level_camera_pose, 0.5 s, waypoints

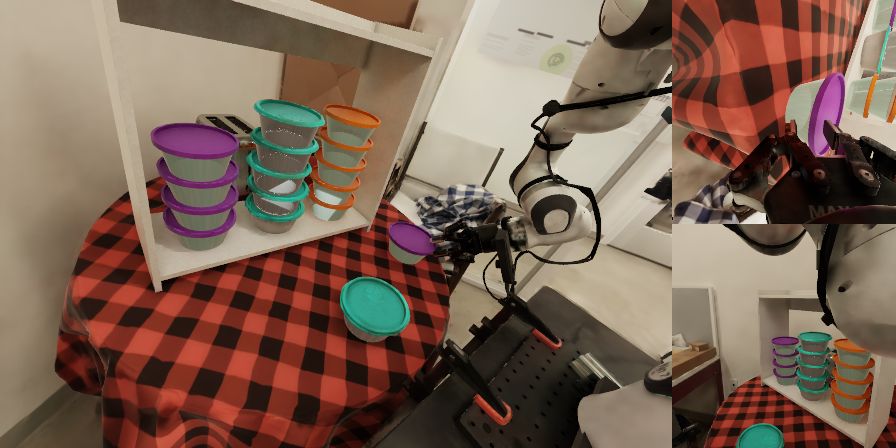R 397 435 625, -78 59 21, -57 -80 16, 41. Camera 494, 13 56 82, 97 -24 0
R599609406422559521443420516041

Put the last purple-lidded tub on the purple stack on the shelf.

R600608407422559521443419515000
